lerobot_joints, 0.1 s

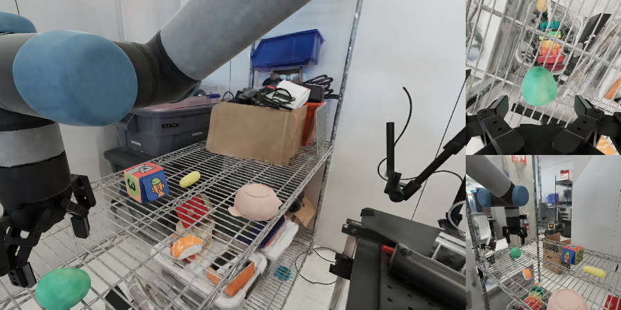R joints -170 -44 78 -123 -90 -15, 697 252 91, -1 0 -100, 41 -91 0, 85. Camera 350 332 358, 51 -78 -36, -83 -56 4
{"j1.pos": -170.5, "j2.pos": -44.5, "j3.pos": 77.8, "j4.pos": -123.1, "j5.pos": -90.0, "j6.pos": -15.0, "grip.pos": 100}

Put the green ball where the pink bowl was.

{"j1.pos": -170.2, "j2.pos": -44.4, "j3.pos": 77.7, "j4.pos": -123.0, "j5.pos": -89.9, "j6.pos": -15.0, "grip.pos": 100}
